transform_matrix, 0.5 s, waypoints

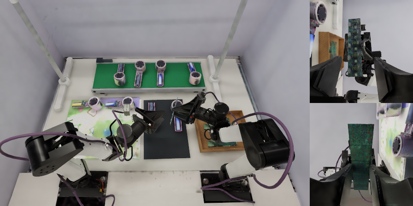R 271 -89 154, 44 90 -6, -8 -3 -100, 27. L 238 -20 166, 79 -62 -2, 1 -2 100, 56. Camera -113 9 851, 52 0 -86, 2 -100 2
right matrix: 0.896 -0.081 0.436 0.271 -0.440 -0.031 0.898 -0.089 -0.059 -0.996 -0.064 0.154; gripper: 0.027
left matrix: 0.619 0.014 0.786 0.238 0.786 -0.016 -0.618 -0.020 0.004 1.000 -0.021 0.166; gripper: 0.056

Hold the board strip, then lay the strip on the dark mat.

right matrix: 0.891 -0.027 0.454 0.276 -0.454 -0.008 0.891 -0.088 -0.020 -1.000 -0.019 0.166; gripper: 0.000
